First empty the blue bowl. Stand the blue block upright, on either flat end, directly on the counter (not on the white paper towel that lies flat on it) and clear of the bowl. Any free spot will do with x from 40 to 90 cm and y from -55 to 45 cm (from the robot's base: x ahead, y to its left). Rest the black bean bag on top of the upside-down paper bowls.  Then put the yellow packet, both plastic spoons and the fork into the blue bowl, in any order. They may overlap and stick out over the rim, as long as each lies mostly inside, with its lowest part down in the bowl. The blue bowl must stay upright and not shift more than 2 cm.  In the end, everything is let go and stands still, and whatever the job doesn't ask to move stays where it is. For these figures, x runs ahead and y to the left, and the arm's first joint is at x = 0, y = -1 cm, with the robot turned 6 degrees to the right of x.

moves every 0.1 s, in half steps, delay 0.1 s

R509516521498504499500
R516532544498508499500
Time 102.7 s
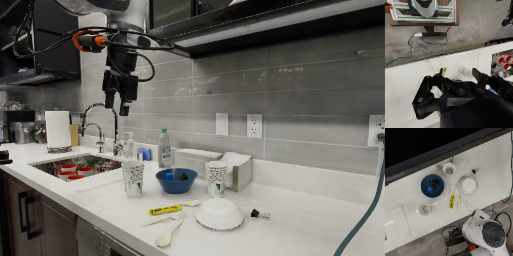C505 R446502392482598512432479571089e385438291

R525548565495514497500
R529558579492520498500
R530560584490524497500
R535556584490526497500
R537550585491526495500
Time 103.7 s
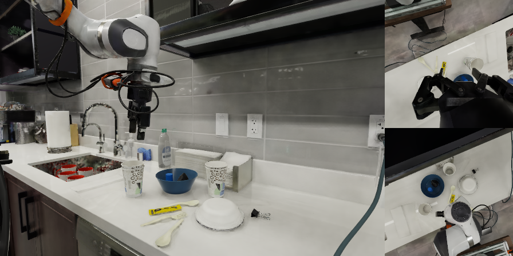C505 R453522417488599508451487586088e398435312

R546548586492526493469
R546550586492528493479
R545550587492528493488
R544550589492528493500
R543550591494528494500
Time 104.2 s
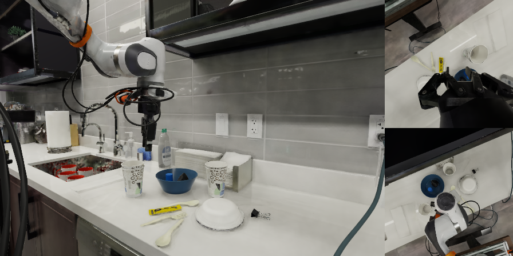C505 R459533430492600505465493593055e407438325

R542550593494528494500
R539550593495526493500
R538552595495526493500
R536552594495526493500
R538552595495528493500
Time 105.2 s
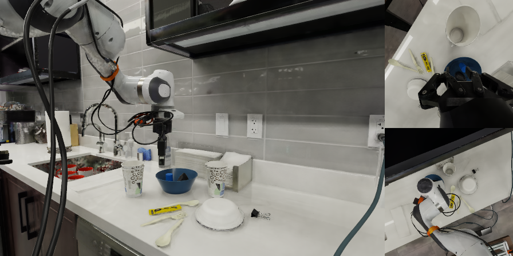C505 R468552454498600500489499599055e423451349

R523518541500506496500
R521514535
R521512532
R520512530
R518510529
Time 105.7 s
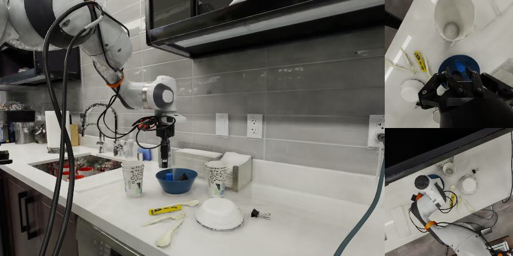C505 R470556459498600500491500600055e425455353

R517510526
R517510526
R517510526
R515506522
R514502520
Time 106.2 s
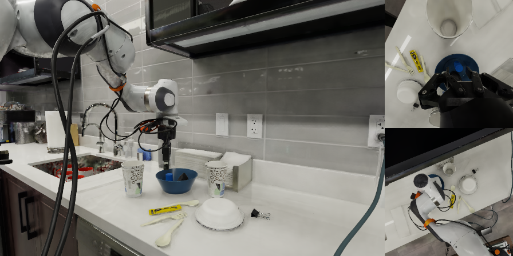C505 R471558462498600500491500600055e427457356

R513498514
R512494511
R512494511
R513494510
R509496508
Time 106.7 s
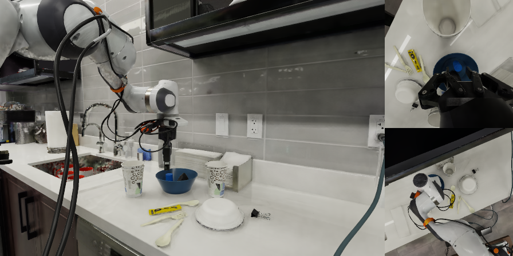C505 R471559463499600500492499600055e427459357

R506498506
hold
hold
hold
hold
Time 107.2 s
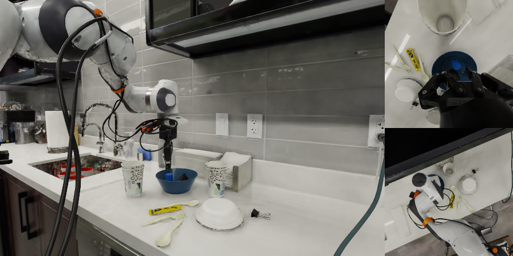C505 R472559465500600501492499600055e427459358

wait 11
R501522503
R502540508
R504550509
R505554512
R505550515
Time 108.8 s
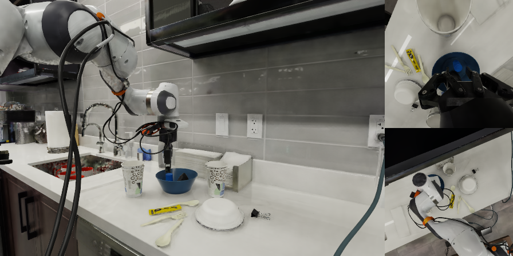C505 R472562464499600499492501600055e428461359

R508544514
R506536513
R506530513
R505526512
R506526510
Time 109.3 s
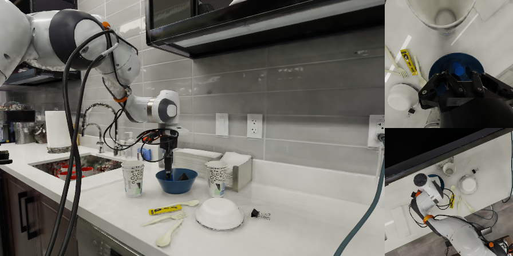C505 R472569464499600498492501600055e429463361

R504524509
R504524509
R504518509
R505514507
R505510507
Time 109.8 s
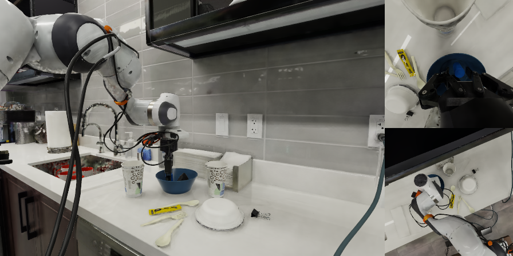C505 R472571465499600499492501600055e429464362

R505510507
R503508506504500498460
R503508506504500498460
R502508505501500498460
R501508503501500498460
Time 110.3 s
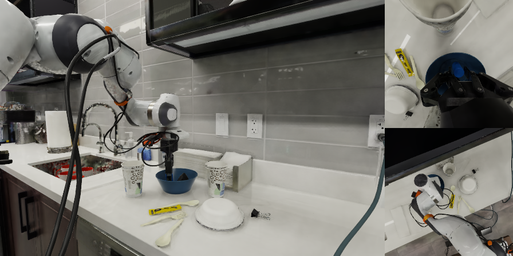C505 R473572465499600500492500600039e429464362

R500504500501500498466
R500504500500500500470
R499504497500500500470
R499504497500500500470
R499504497
R499504497
R499504497
R499504497
R499504497
R499504497
R499504497
R499504497
R499504497
R499504497
R499504497
R499504497
R497474498
R497444498
R488406505
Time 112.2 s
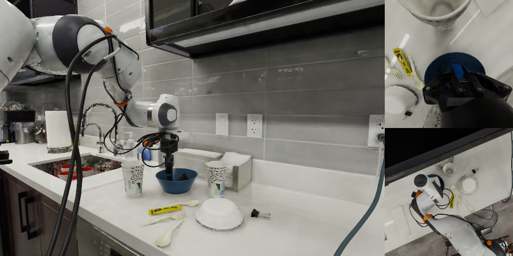C505 R473572466500600500492500600030e429464362

R481370510
R464358519
R450362527
R438394536
R431424544
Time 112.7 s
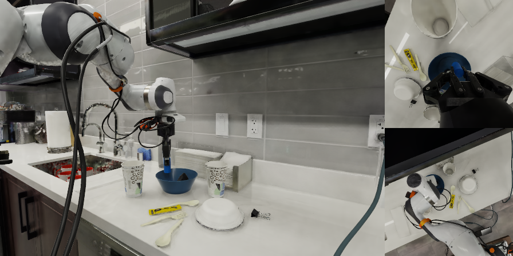C505 R469554470502600501492499600030e425461360

R430464550497502505490
R432492555497502505490
R440520558497500505490
R446538559497500505490
R459552552
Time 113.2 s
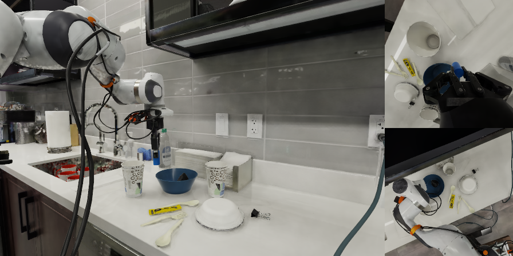C505 R458550477502600501492499600030e421462363

R468558548
R479558541
R488552537
R494542531
R498522524
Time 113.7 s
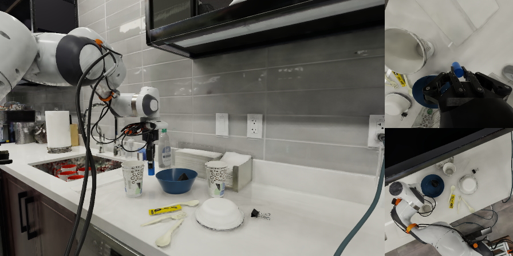C505 R451565483501600499492501600030e421470370

R500514521
R500508516
R500506516
R501506514
R499506513
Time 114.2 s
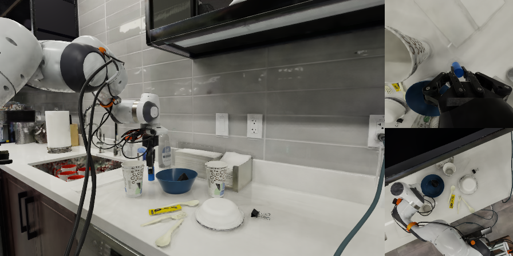C505 R450570485500600499492501600030e422473372

R499506513
R500506512
R500506512
R501500510
R501494510
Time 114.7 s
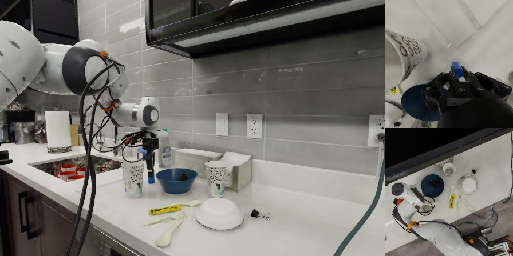C505 R450574485500600500492500600030e422474373

R501494510
R501494510
R501494510
R501494510
R501494510
R501494507
R500494504
R499494502
R498496499
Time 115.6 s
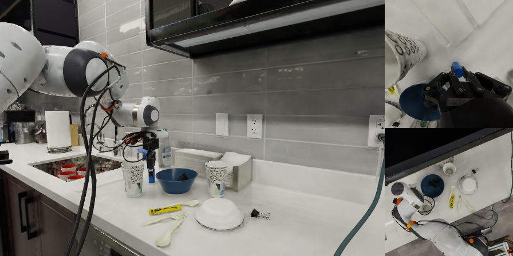C505 R450573487500600501492499600030e422475374

R498498496
R498498496
R498500495
R498500496
hold
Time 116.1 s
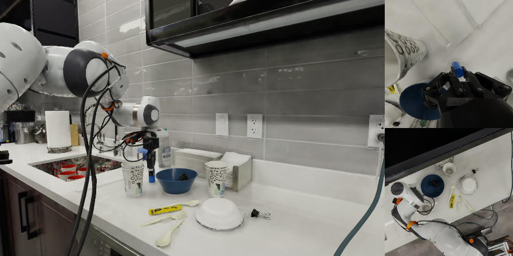C505 R450573487500600500492500600030e422475374

hold
hold
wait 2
R500500500500500500526
R500500500500500500526
R500500500500500500526
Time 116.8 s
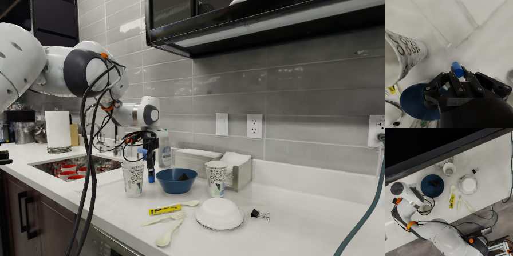C505 R450573486500600500492500600030e422475374

R500500500500500500519
R500500500500500500511
hold
hold
hold
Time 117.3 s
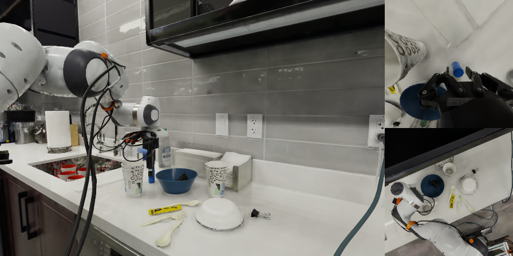C505 R450573486500600500492500600056e422475374

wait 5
R504472500
R509444500
R525420496500504500500
R540406490500510500500
R556418474500514500500
R567436462502518501500
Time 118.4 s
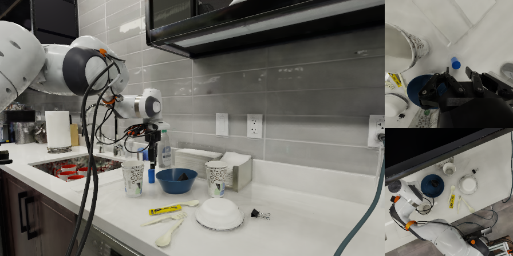C505 R454563487501600500495500600056e423474373

R570462450501518503516
R569480443501520503516
R564494435500520504514
R560500431500520504505
R558504430501520503500
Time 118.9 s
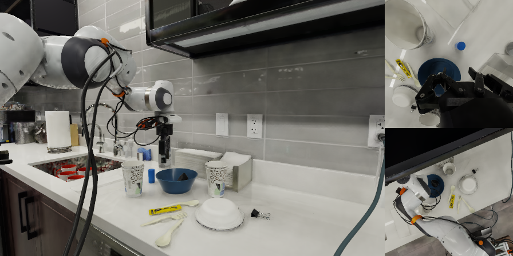C505 R468557480501600500506500600072e426471369

R559508432502520501500
R539504448503514502500
R533506454503510502500
R531508458504506500500
R532508460504506500500
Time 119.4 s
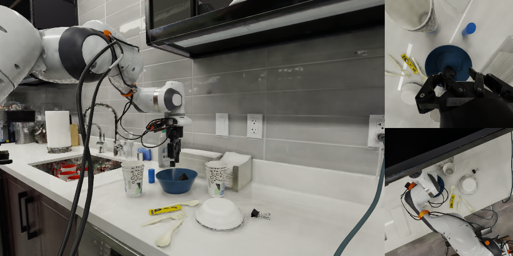C505 R479559471500600498516502599072e429469366

R523506467504504500500
R520506470
R515506474506500501500
R514506476506498501500
R514506476506498501500
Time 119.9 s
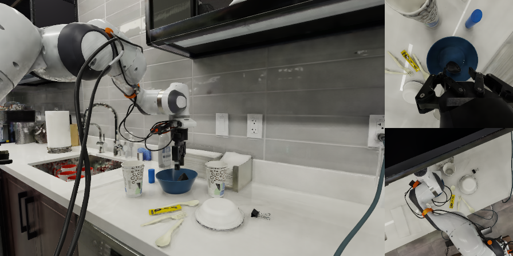C505 R484561467501600497519502598072e431468364

R512504475505496503500
R511504476505496503500
R513504477506496501500
R511504481506496501500
R505502482506496501500
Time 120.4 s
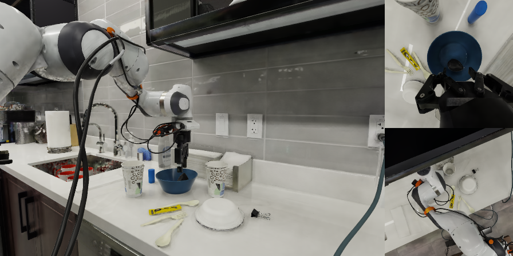C505 R487563465501600497519502598072e432468364

R502498485506494501500
R498496487506494501500
R498494487506496501500
R498494487506496501500
R497496485
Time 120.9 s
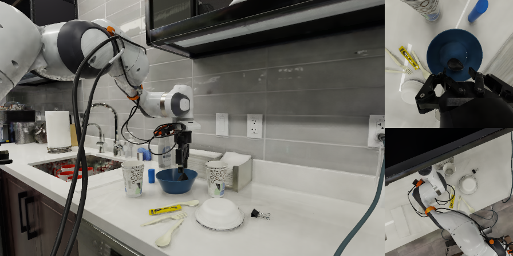C505 R488563465501600499519501598072e432467363

R495502484
R494508487
R495510493
R498508499
R501504503
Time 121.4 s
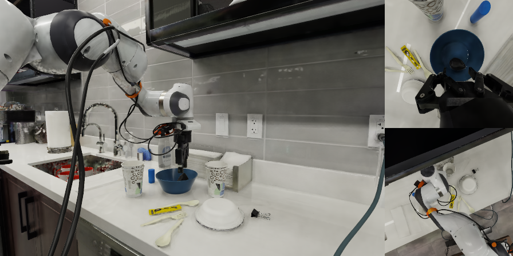C505 R487562463500600500517500598072e431464361

R502502504
R502500505
R502500505
R502500505
R502500505
R502500505
R502500505
R502500505
R502500505
R502500505
R502502504
R501504503
R501504503
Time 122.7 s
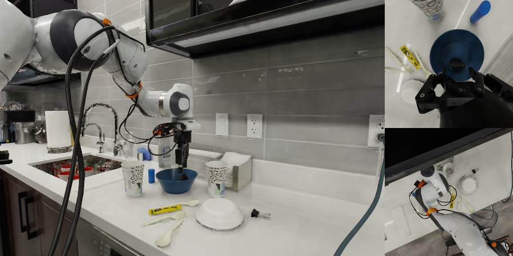C505 R487562463500600501517499598072e431465361

hold
hold
hold
hold
hold
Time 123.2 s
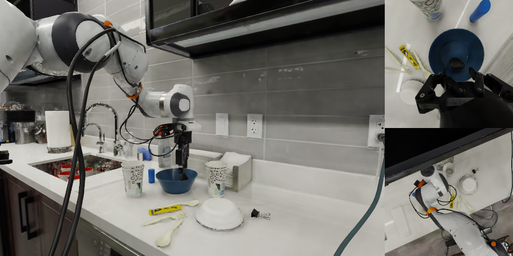C505 R488563464500600501517499598072e431465362

R498522499497500501506
R497542501497500501506
R497552501497500501505
R500554504
R503546506
R503536506
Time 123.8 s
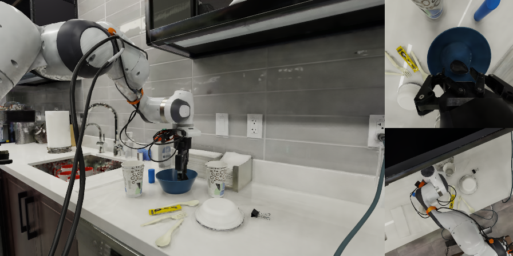C505 R487570463499600499517502598078e432468363

R504528505
R504522505
R504520505
R502520504
R503520502
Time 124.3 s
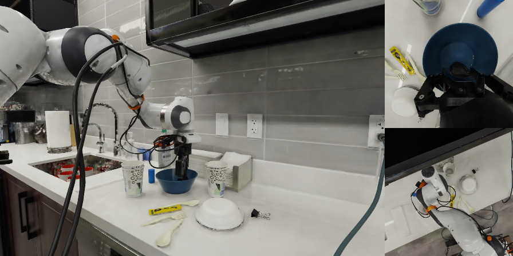C505 R487575463499600499517502598078e433470365

R503518502
R503512502
R503508502
R503504502
hold
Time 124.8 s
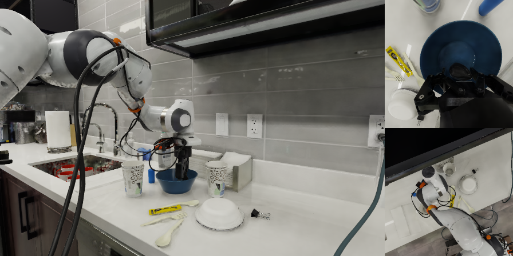C505 R487577464498600499517502598078e433471365

R503502502502500497460
R503502502502500497460
R503502499502500497460
R502502497501500498460
R501502494501500498460
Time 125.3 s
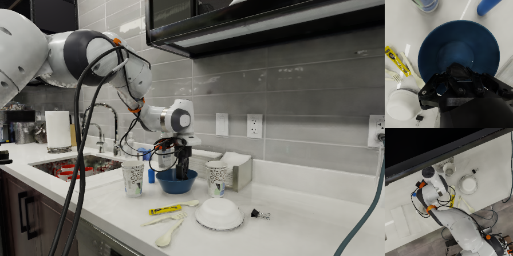C505 R487577465499600500517500599053e433471365

R500504491499500497460
R500504491498500499460
R499504490498500499460
R499504490
R499504490
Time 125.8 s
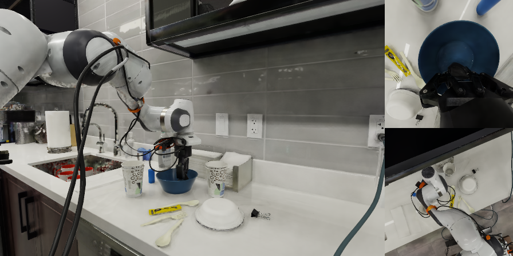C505 R487577465500600500517500599050e433471365

R499504490
R499504490
R499504490
R499504490
R499504490
R498504492
R498504492
R498504492
R498504492
R498504492
R497474489
R496446486
R497408473
R496374459
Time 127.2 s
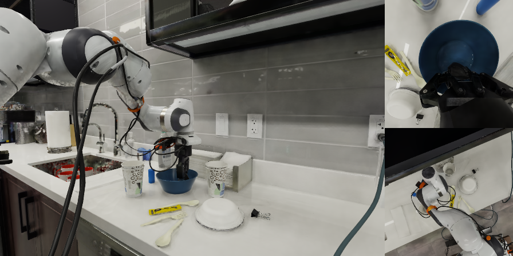C505 R488577465500600501517499599050e433470365

R497370441
R499378426
R505406413
R511430407
R519452402499498506490
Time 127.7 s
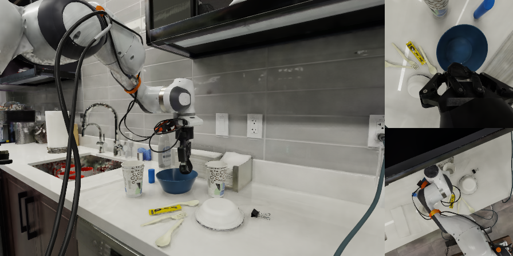C505 R491557456503600501518499598050e429460357

R520462403499498506490
R523470407501498507490
R525474411502496505490
R528478415504496505490
R530482418505496503490
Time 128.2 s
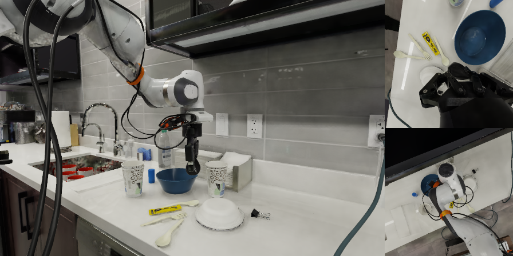C505 R497553441502600499519501598050e428453349

R531486421505496503490
R532488424503496502490
R534492427503496502490
R536496428505496503490
R537500431505496503490
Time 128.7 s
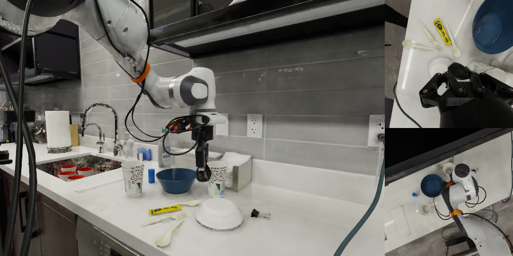C505 R507554424502600499519501598050e429449342

R539504432505496503490
R524498454505496503490
R521504463503496502490
R517506470
R517508475
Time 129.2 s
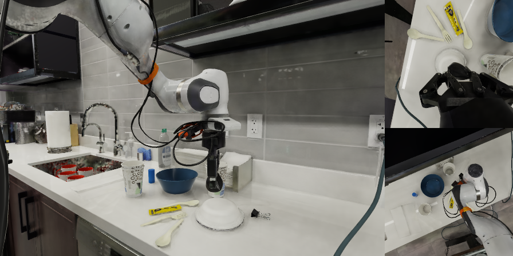C505 R514558412501600499519501598049e430448339

R513502482
R510504490505498503490
R506508497505498503490
R507510499505496503490
R506510501
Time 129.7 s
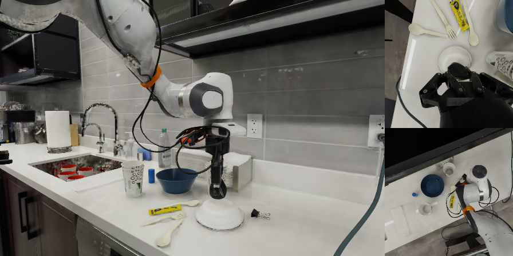C505 R516561407501600499519501598049e431448338

R508510502
R509510505
R509510505
R509508505
R508502507
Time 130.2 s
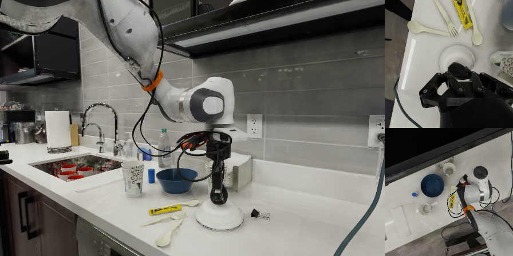C505 R517565406501600499518501598049e432449338

R507498508
R506494510
R505492512
R505492512
R505492512
R506492510
